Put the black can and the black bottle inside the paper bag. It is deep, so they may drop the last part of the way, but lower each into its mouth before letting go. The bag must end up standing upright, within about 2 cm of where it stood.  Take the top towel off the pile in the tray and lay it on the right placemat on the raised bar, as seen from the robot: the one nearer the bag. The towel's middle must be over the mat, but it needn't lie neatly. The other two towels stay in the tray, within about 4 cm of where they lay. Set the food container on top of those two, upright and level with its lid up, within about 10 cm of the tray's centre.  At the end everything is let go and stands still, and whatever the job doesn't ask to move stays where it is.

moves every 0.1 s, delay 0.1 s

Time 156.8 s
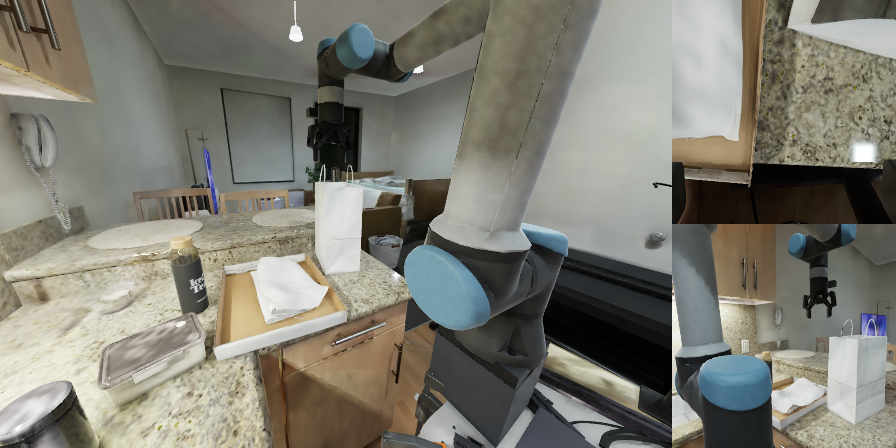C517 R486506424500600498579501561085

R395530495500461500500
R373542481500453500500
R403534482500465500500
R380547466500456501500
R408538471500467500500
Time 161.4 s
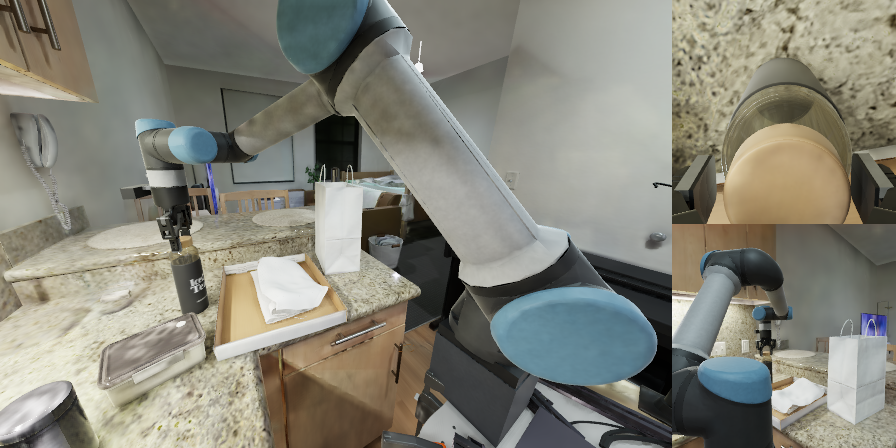C517 R394558386500600500474500597048

R500495500500500500460
R499492500500500500460
R499486500500500500460
R499480501
R499477501
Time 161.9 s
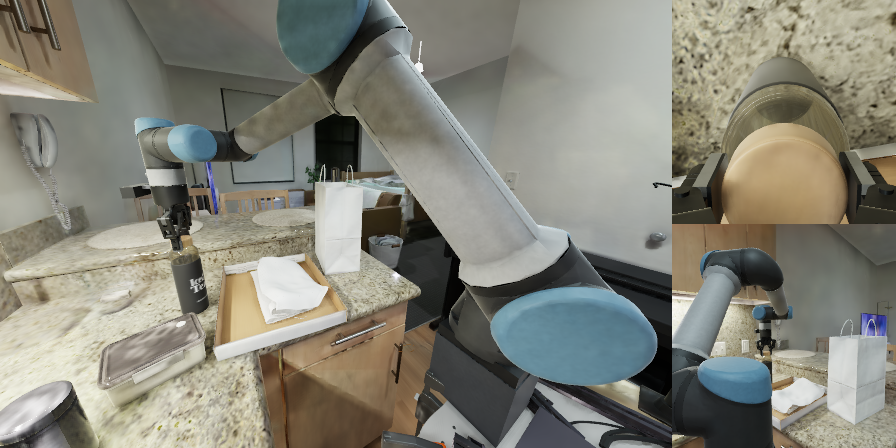C517 R394557386501600499474501597048

R499479501
R499483501
R498487501
R498490501
R498493501
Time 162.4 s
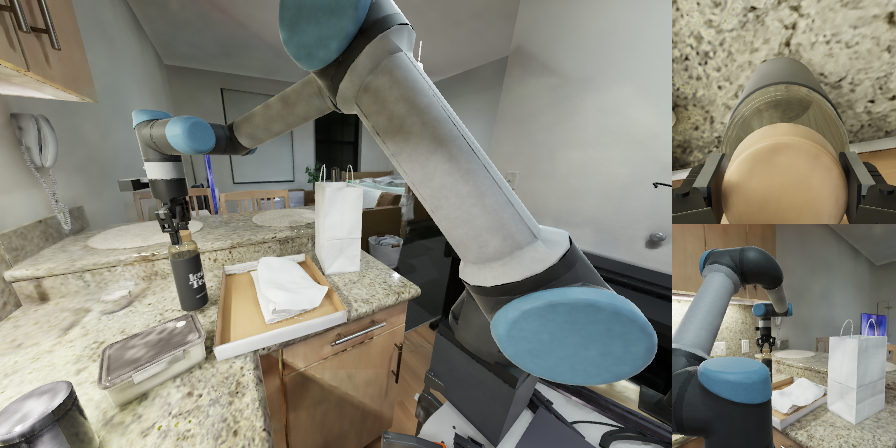C517 R394553386501600499474501597048

R499495501
R499498501
hold
hold
hold
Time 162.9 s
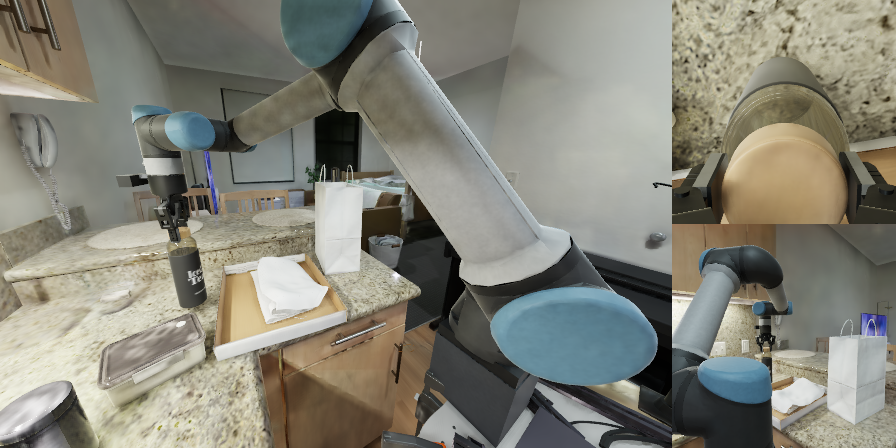C517 R394551386500600500474500597048

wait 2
R501502500
R501502500
R501502500
R501502500
R504493509501500500490
R515467535501500502490
R535428573503500504490
R533430569503500504490
R557393600505500506490
R548413579504500504490
R579378603506500506490
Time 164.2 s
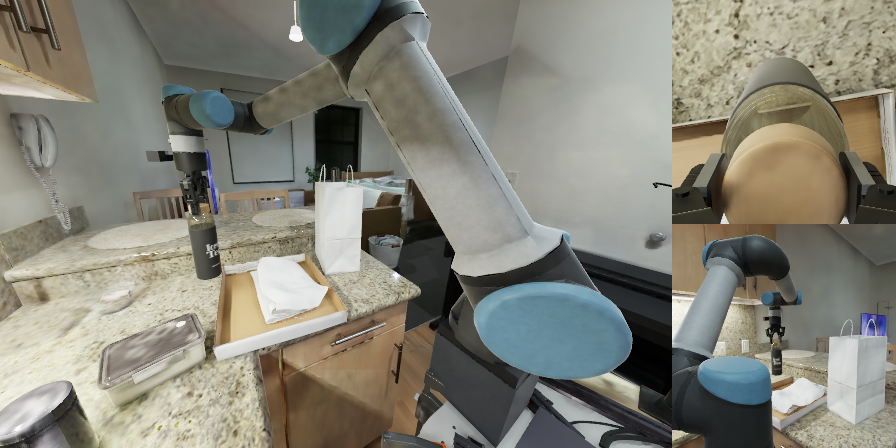C517 R404532407496600502474497596048

R566402580505500504490
R552425559504500503490
R585394574507500504490
R569416557506500503490
R615375574509501504490
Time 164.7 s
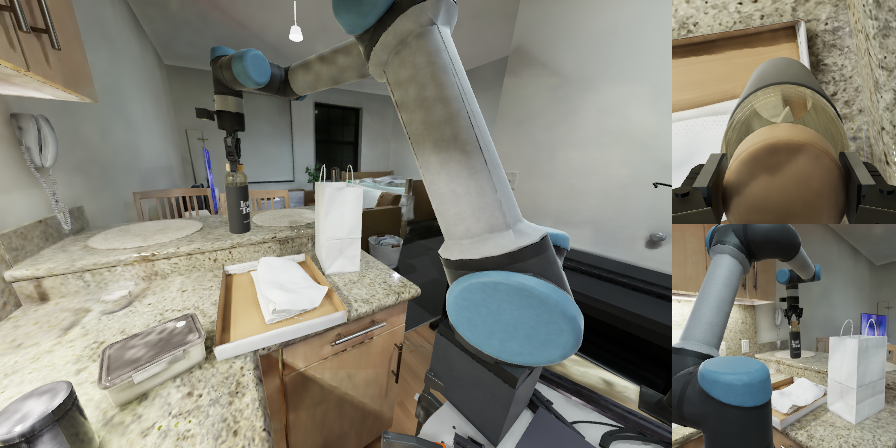C517 R424504430493599507474491596048

R595399556508501503490
R574422540506501502490
R606398541508501502490
R584421529507500501490
R624391528510500501490
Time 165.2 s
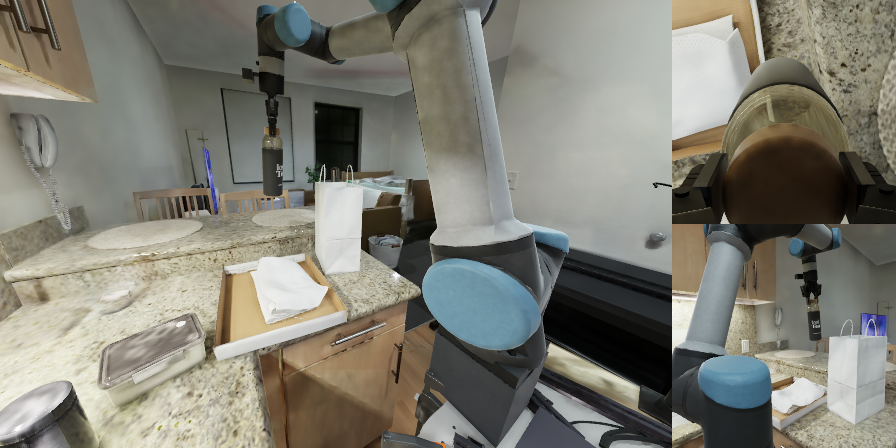C517 R452475445490598515475483595048

R600413518508500500490
R576435511506500500490
R595422502508501499490
R610413493509501499490
R594426492508501499490
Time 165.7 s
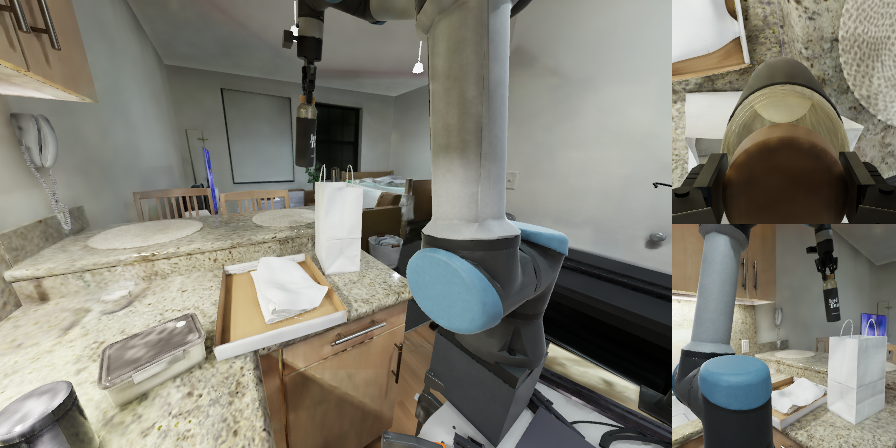C517 R481451450490597522475476594048

R594427485508501498490
R573443483507501498490
R551460486505501499490
R532474490503500499490
R518485494
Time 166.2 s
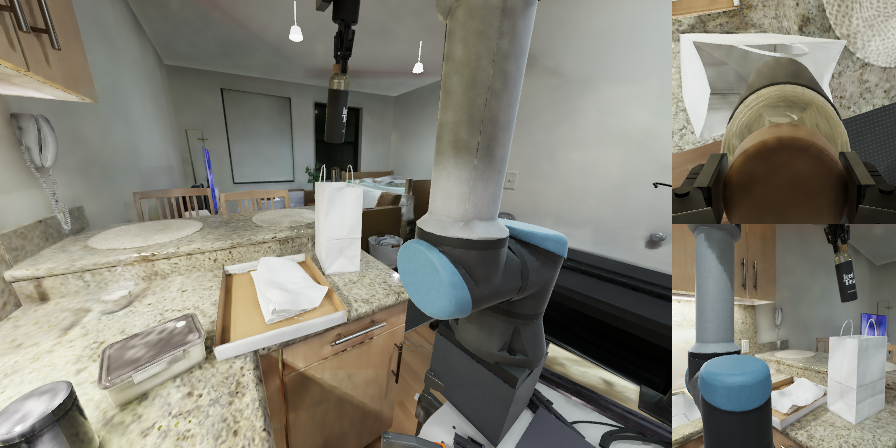C517 R504434446492595529475470592048

R509492497
R504495498
R502496498
R501497499
R501498499
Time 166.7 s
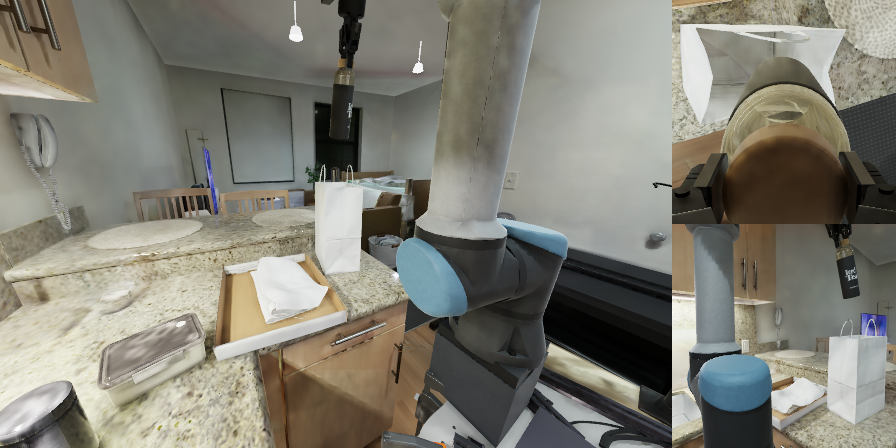C517 R506432445492595529475470592048

hold
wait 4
R496513510499500500490
R489546534496500499490
R480596563491500498490
R482591559491500498490
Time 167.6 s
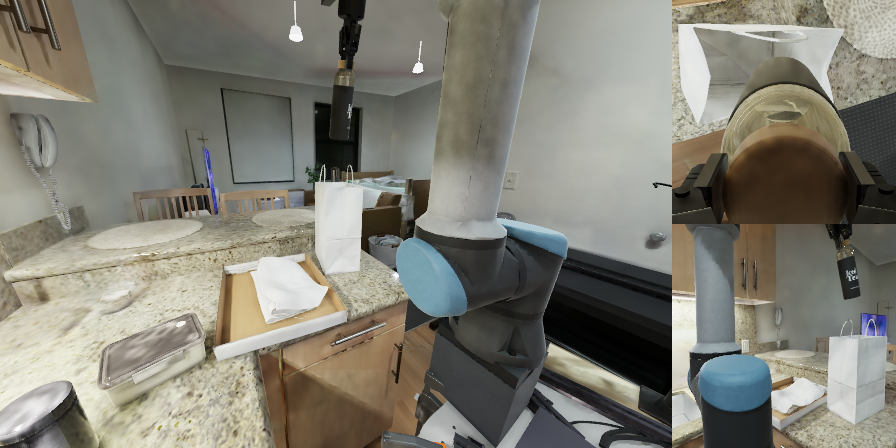C517 R505437449492596528475471592048

R478638576487500496490
R484612557490500497490
R482656564487500496490
R487624547489500497490
R491595533492500498490
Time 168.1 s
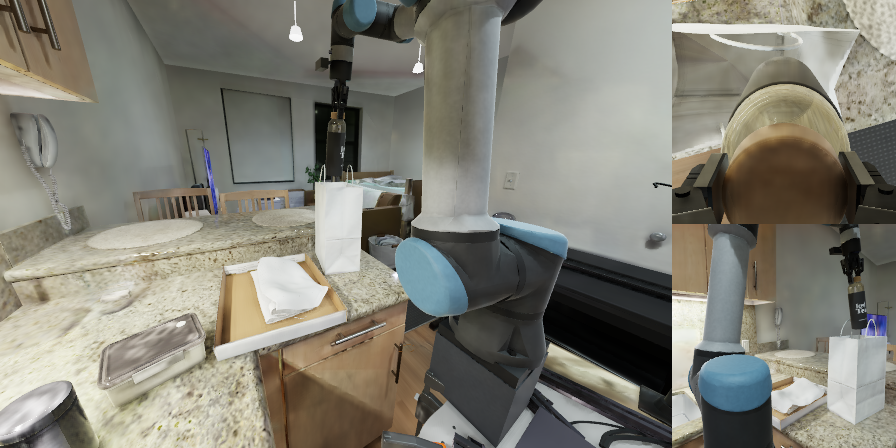C517 R499474469496598517474482595047

R493628531489500497490
R495601522491500498490
R496639521488500497490
R498610514491500497490
R500623509490500497490
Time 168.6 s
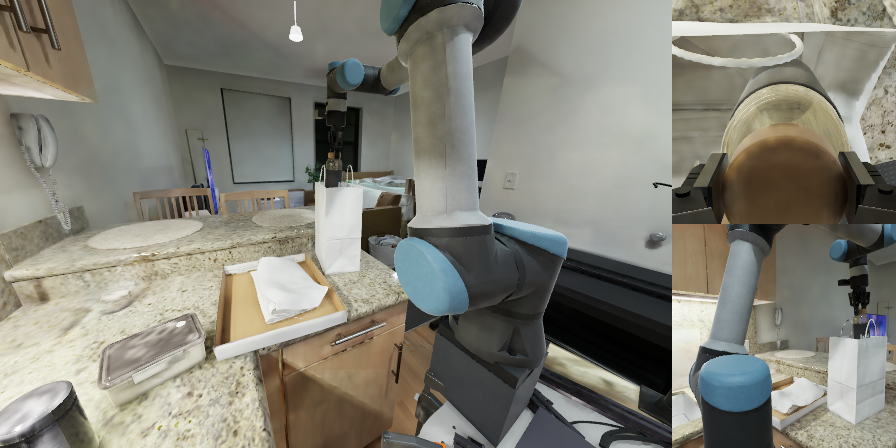C517 R498507477498600507474492596047

R501606503491500497490
R502580501493500498490
R502554499495500499490
R501532499497500499490
R501518499
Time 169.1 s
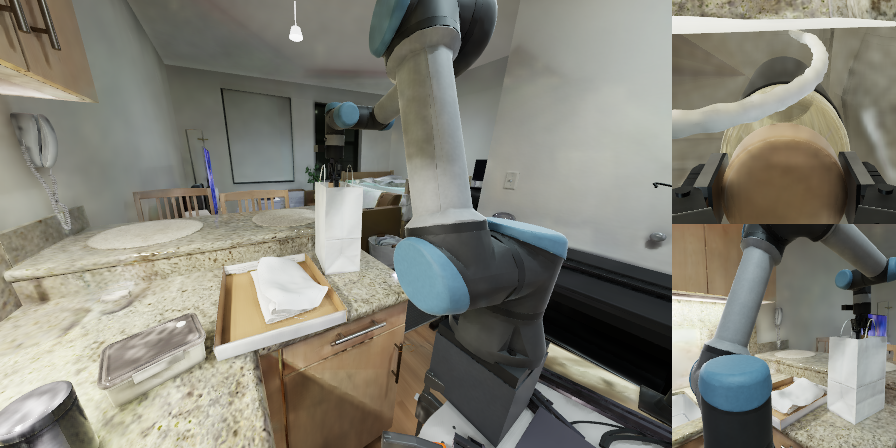C517 R498531478500600501474499596047

R500511499
R500508499
R500506499
R500504499
R500502499
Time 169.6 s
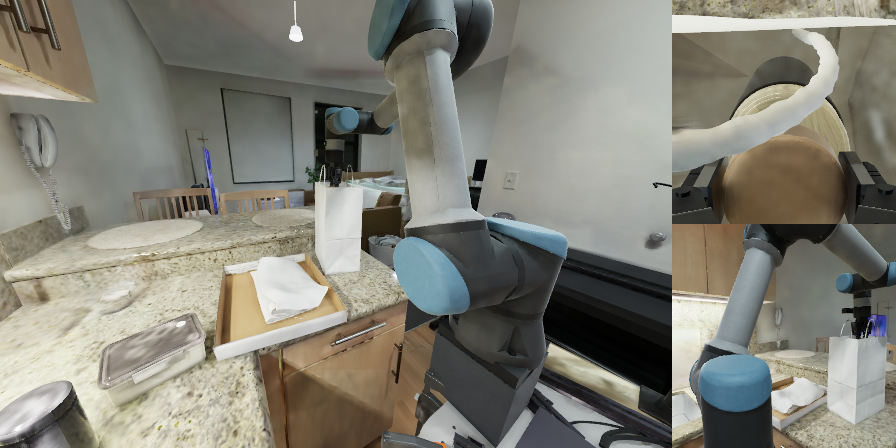C517 R498534478500600500474500596047

hold
hold
hold
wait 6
R500498500500500500532
R500498500500500500532
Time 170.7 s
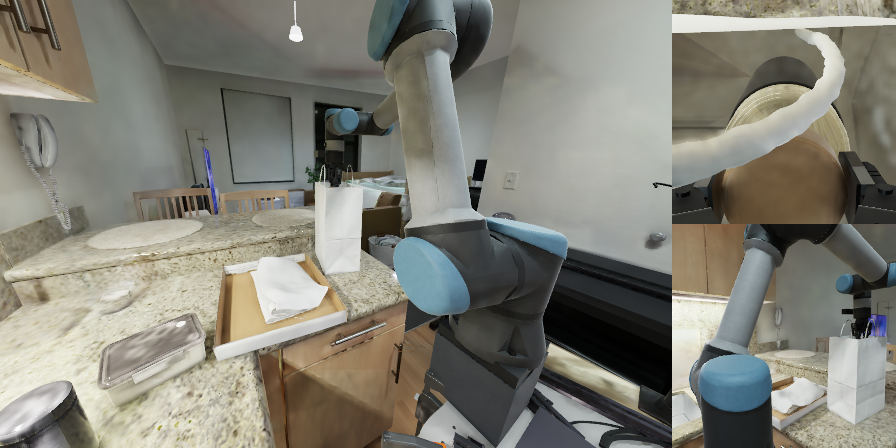C517 R498534478500600500474501596047

R500498500500500500532
R500497501500500500532
R500497501500500500531
R500498501500500500516
hold
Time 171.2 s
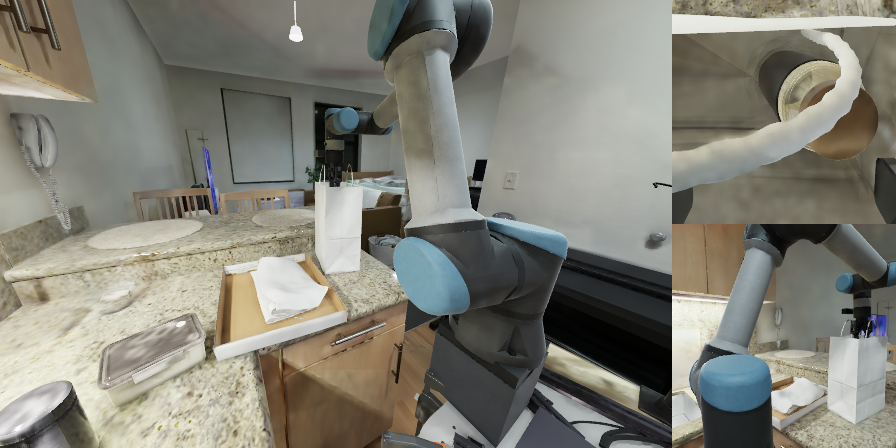C517 R498533478500600499474501596079

hold
hold
hold
hold
R500490500
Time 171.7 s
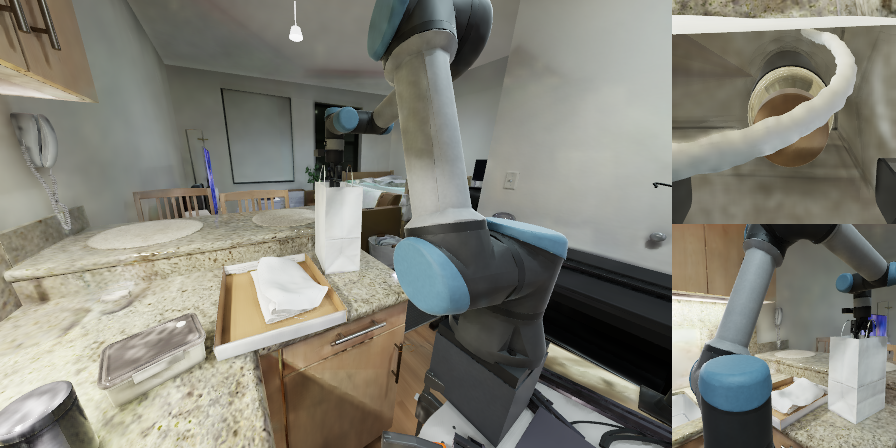C517 R498533478500600500474501596080

R500462500
R501425497
R502392492
R504378485
R505391482
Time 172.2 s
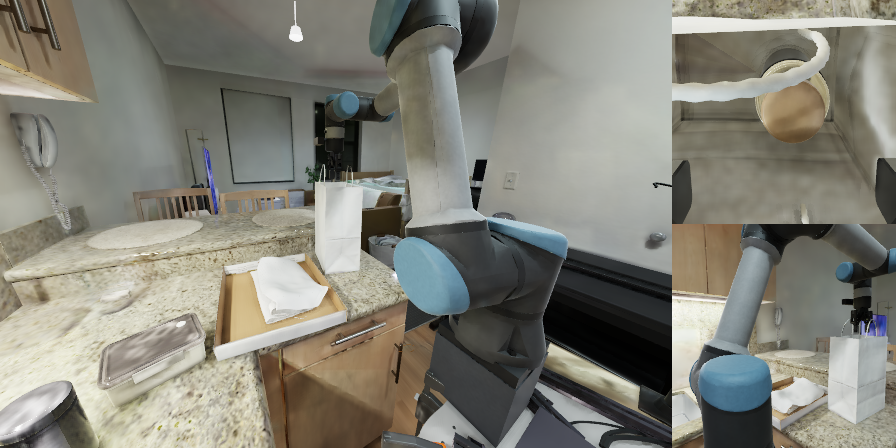C517 R498515477500600499474501596080

R504421485
R503451489
R502474493
R501487496
R500494498
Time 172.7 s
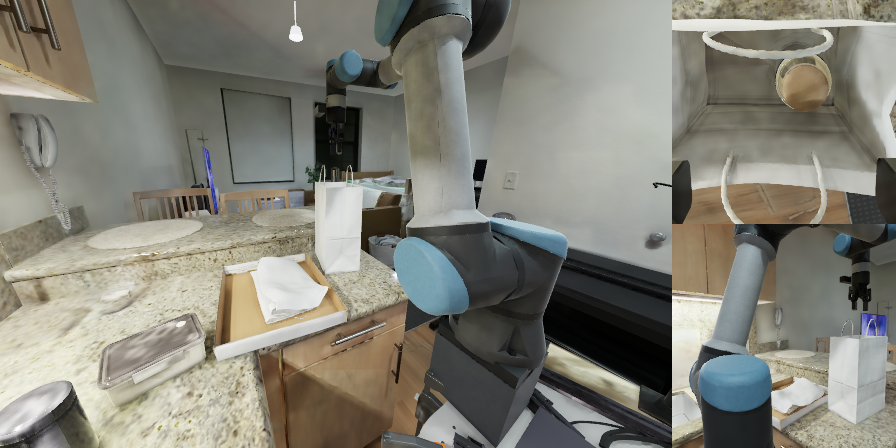C517 R499496474500600499474501596080

R500498499
hold
hold
R500502501
R500502501
R500502501
R500502500
R500502500
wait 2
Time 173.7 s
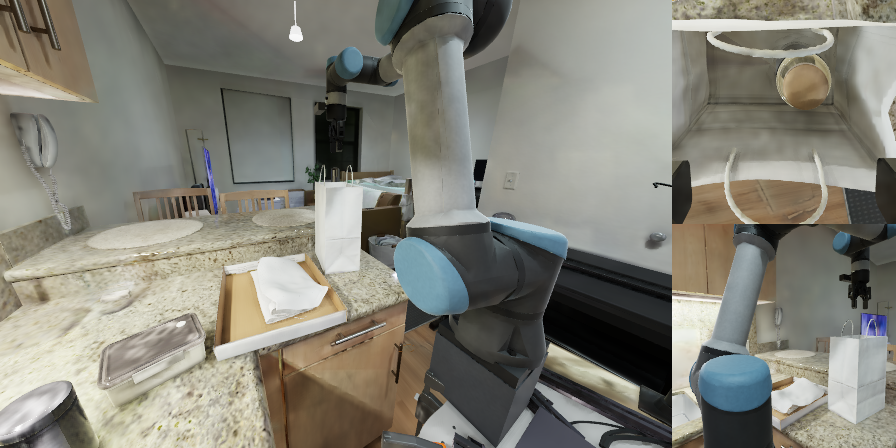C517 R499495474500600500474500596080

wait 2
R494503498
R477508491501500501500
R451518479
R419529463
R388541442502500502500
R405535449
R387543428502500503500
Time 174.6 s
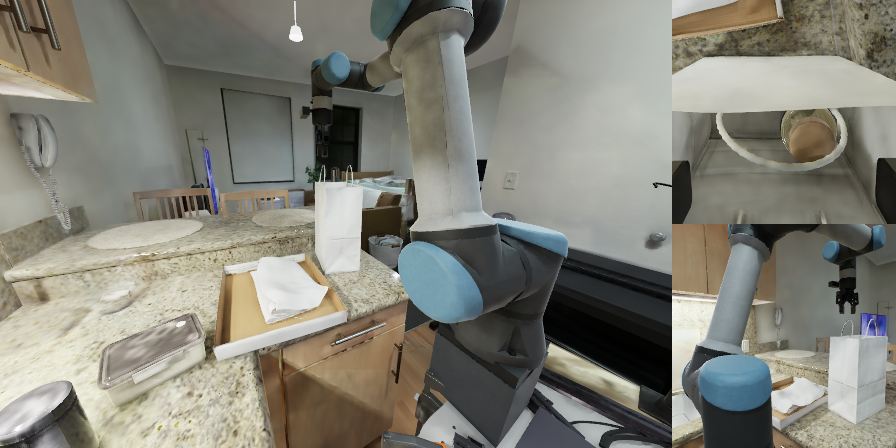C517 R479502464499600501474499596080

R416533443
R395543416501500503500
R420533432
R399545400500500503500
R423535419
